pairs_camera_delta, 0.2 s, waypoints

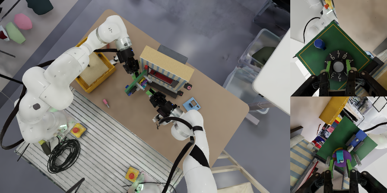R 27 -28 1105, -73 -68 10, -44 36 -82, 29. L -52 -114 1103, 36 91 19, 42 -34 84, 33. Camera 1267, 0 -14 -99

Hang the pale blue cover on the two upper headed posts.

R: position x=+5 y=+6 z=-3 rotation rx=+0.0 ry=-0.1 rz=+0.0 | L: position x=+0 y=+0 z=+0 rotation rx=-0.1 ry=+0.0 rz=+0.0 grip=-32
